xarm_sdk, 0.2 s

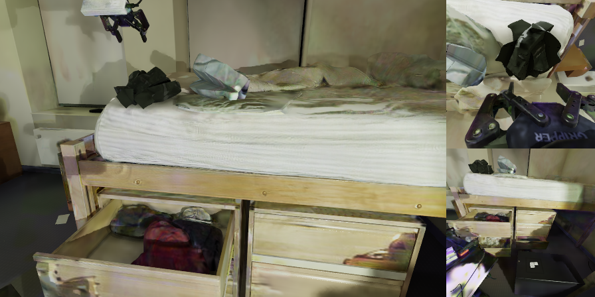R 683 320 215, 54 25 -80, -42 91 0, 87. Camera 70 -501 135, 78 55 -31, 58 -82 0
arm.set_servo_cartesian([682.7, 320.5, 214.9, 179.9, 36.7, -155.1])
arm.set_gripper_position(844)

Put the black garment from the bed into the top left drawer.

arm.set_servo_cartesian([706.4, 333.8, 184.2, 180.1, 36.4, -154.9])
arm.set_gripper_position(848)
